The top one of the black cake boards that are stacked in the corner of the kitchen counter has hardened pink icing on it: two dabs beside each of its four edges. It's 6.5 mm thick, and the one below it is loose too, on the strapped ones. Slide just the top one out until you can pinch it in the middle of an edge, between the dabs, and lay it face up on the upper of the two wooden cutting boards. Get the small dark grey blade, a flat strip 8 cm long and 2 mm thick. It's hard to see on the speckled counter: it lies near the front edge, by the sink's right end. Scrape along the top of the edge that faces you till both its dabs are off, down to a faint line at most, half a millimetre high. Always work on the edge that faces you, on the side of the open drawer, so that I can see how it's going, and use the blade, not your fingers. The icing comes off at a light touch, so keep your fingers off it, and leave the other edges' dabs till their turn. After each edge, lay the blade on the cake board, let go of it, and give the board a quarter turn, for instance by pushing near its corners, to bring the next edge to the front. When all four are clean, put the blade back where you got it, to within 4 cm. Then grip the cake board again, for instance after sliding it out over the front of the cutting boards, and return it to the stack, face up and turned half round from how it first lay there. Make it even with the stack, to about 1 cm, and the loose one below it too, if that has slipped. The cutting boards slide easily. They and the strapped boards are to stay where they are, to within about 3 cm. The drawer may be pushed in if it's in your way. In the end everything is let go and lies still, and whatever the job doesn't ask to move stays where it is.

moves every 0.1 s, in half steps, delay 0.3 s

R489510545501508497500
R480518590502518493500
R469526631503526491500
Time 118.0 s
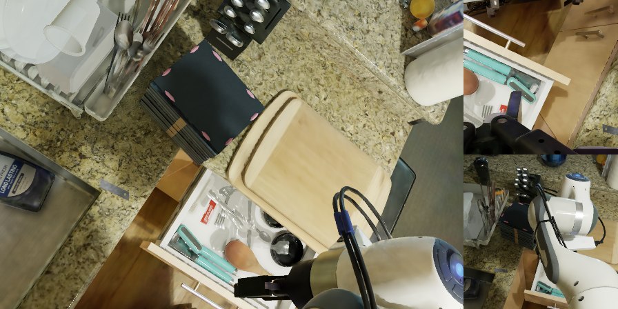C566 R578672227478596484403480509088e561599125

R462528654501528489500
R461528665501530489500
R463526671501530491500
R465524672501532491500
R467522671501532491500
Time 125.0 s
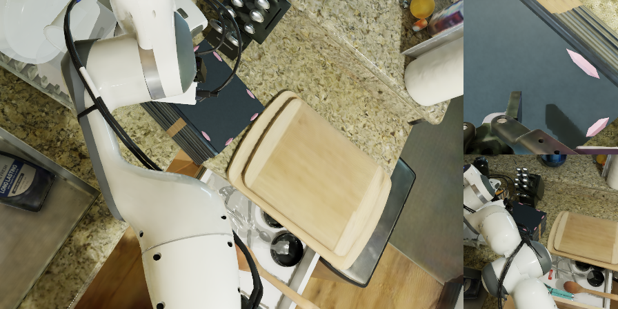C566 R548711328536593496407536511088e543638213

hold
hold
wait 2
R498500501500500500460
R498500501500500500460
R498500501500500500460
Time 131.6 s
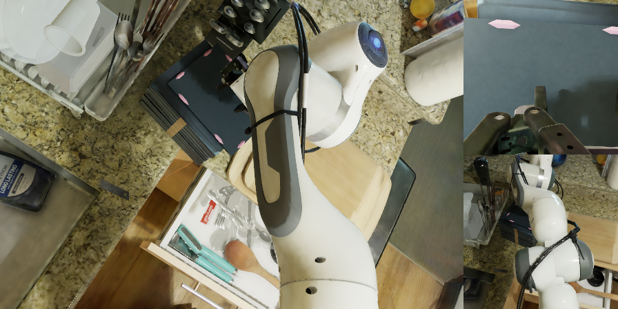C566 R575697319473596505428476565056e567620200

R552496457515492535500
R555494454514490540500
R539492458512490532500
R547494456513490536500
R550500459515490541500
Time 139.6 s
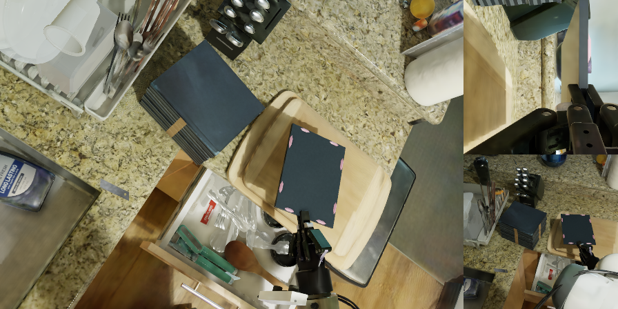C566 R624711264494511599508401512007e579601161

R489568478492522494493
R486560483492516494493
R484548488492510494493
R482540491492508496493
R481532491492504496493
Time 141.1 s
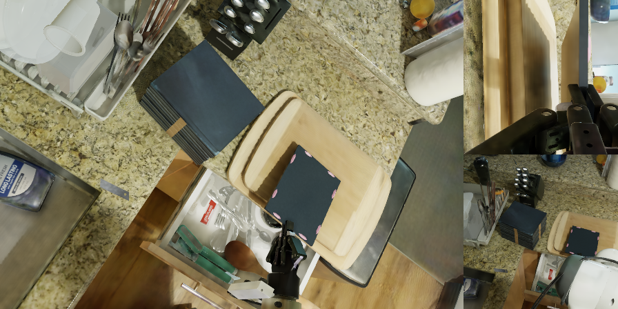C566 R626729259521517596514402514007e584605169

R484514495492498494493
R487510493494498495493
R494506494
R498502494
R501498496
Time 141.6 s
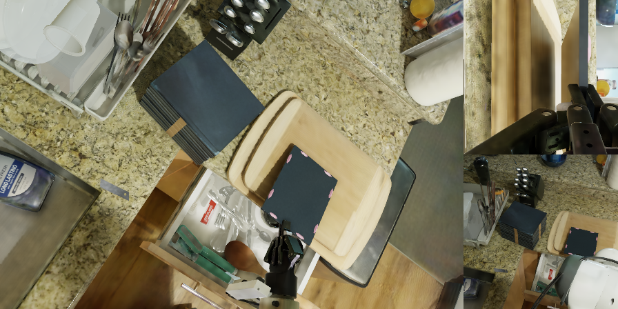C566 R624731259520520596512402518007e584605169

R503496497
R503496497
R503496497
R503496497
R501496497
R499496498
R498496501
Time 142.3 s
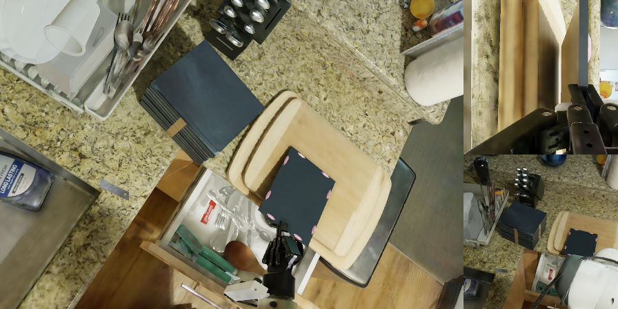C566 R624732259520520596511402518007e584605169

R498496501
R498496501
R498496501
R497504499
R497510499
R497516499501500502514
R498520501
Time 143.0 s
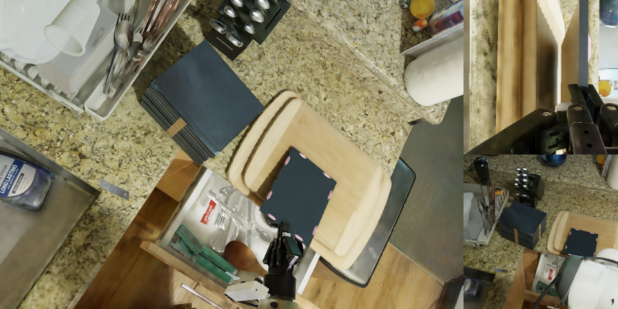C566 R624731259520520596511402518007e584605169

R498524501503500501507
R501528502
R501532502
R501534502
R503534503502500499516
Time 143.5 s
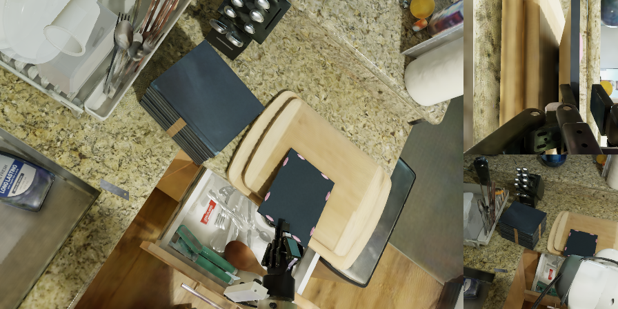C566 R623732258520520596511402518017e584605169

R506534505502500499516
R509532508502500499525
R511532509502500499516
R514532512502500499525
R514534512502500499519
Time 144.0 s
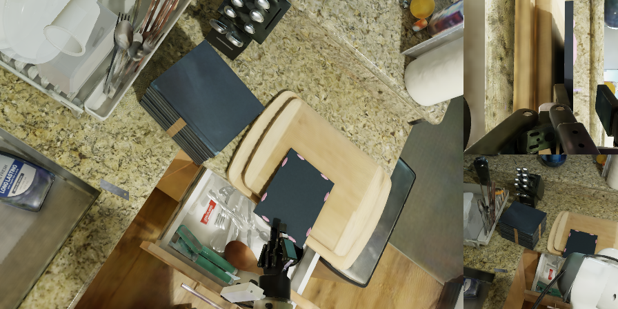C566 R622735258520520596511402518029e586607171

R510524491499492503510
R503516470495484504500
R500502452491476505500
R499490442489474505500
R498456453479472500490
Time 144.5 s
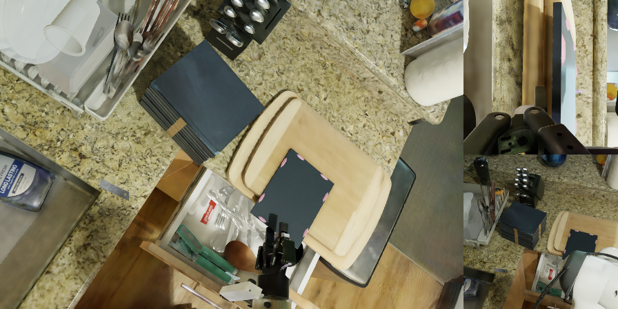C566 R622737258518520596511402519056e588608172

R494424466474470496490
R492396480467470489484
R491376486464468486491
R491404490474478489493
R491440497484488497500
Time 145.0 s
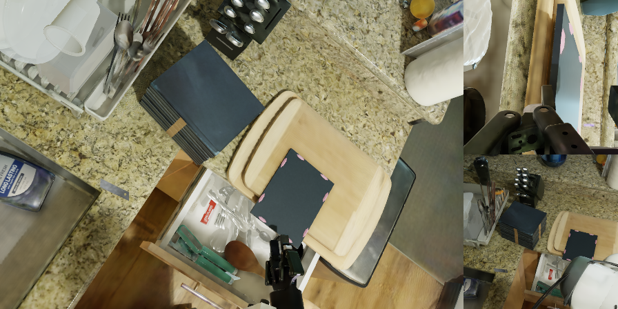C566 R622733250501530595505405530045e583604164

R487480498492496500500
R484512497494498506500
R487522498494498506500
R490520501495498506500
R495516504495498506500
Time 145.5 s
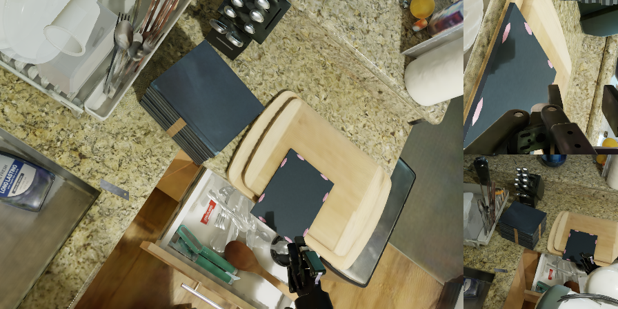C566 R623717248495541591494409540037e566597150

R499512504
R503506503
R508502504
R510498505
R508498504
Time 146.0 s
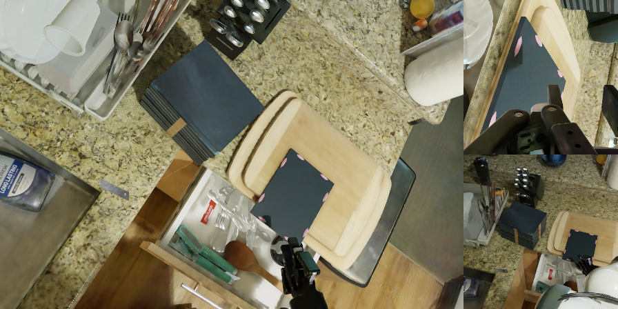C566 R620720248492543590496410543037e566597151

R505498503
hold
hold
hold
hold
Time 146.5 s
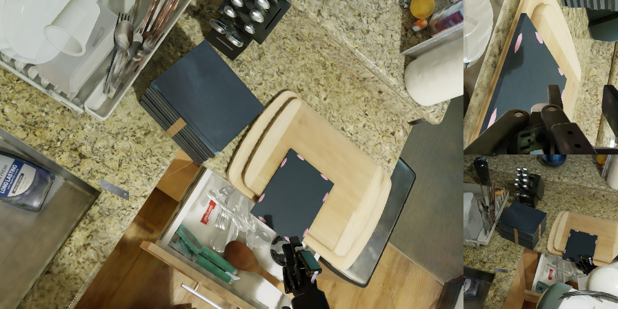C566 R621719248492543590497410543037e567597151

R494500502499498498500e500500500
R484502509499490496500e501500502
R464504518496480495500e502500506
R444506528493468490500e501502510
R423510536490458488500e502502514
R404514542488446483500e504502520
R386518546485436479500e503504524
R374524545484428476500e503504530
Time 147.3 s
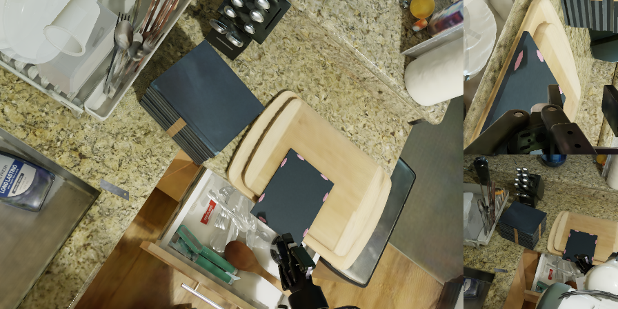C566 R616720250484545588489411544037e567598152

R364526542483422472500e502504533
R360530535484416467500e499506538
R358532529484410463500e497506539
R360532522486406460500e494508542
R365532519487402458500e492508542
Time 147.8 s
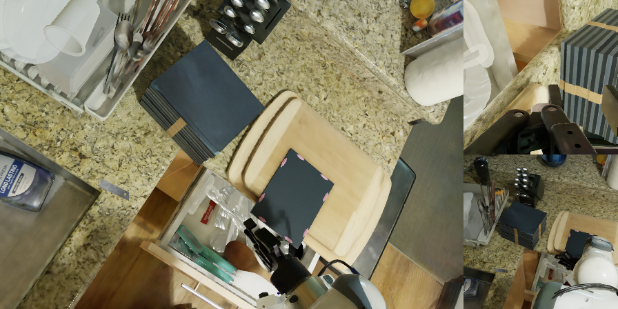C566 R591724258454560566453421539037e566598156

R373530514490400455500e488508543
R379528515494400454500e484510543
R386524517498400453500e479510542
R392520517500402452500e475510541
R395516520502404453500e473510540
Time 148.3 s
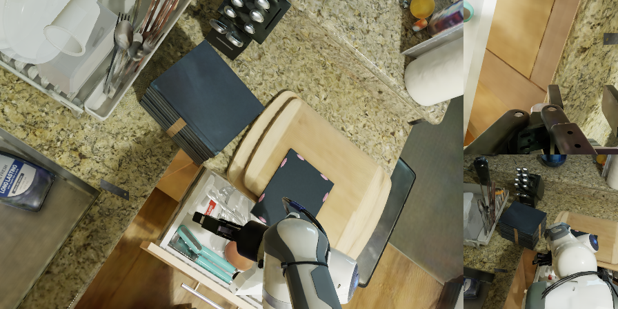C566 R568728260444578529420440507037e564599162

R403512524505408455500e468510537
R410508526508412458500e467510535
R415504529508416460500e466510532
R419502529509422462500e467510529
R425498528510428465500e468510525
